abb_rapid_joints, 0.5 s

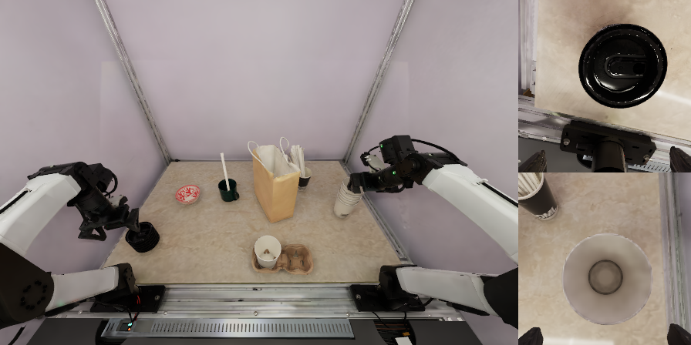R joints 3 65 64 -56 1 1, 288 -385 222, 55 2 -83, 4 -100 0, 94. L joints 18 63 58 -85 0 0, 144 445 159, -1 0 -100, 30 -95 -1, 94. Camera -155 -4 663, 77 0 -64, 0 -100 0
T_ROB_R: MoveAbsJ [3.3,64.5,64.1,-55.7,0.7,1.0], vmax, fine, tool0;
T_ROB_R: g_MoveTo 94.4;
T_ROB_L: MoveAbsJ [17.6,63.2,58.2,-85.0,-0.1,-0.2], vmax, fine, tool0;
T_ROB_L: g_MoveTo 93.6;

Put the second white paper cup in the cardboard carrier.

T_ROB_R: MoveAbsJ [2.9,65.4,62.6,-52.2,0.9,0.3], vmax, fine, tool0;
T_ROB_R: g_MoveTo 94.6;
T_ROB_L: g_MoveTo 94.2;
